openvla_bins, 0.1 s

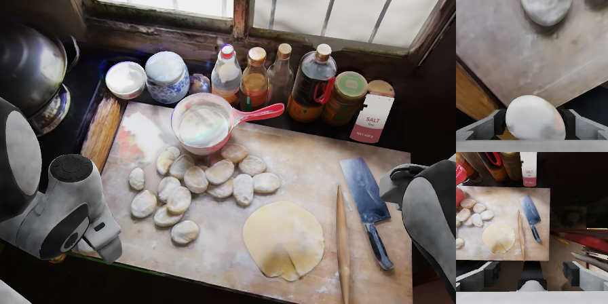R 332 94 591, 0 46 89, 98 17 -9, 78. L -320 197 850, -18 60 78, 71 63 -33, 64. Camera 889, 0 -45 -89

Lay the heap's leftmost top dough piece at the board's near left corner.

128 128 128 128 128 128 255 128 128 128 128 128 128 208
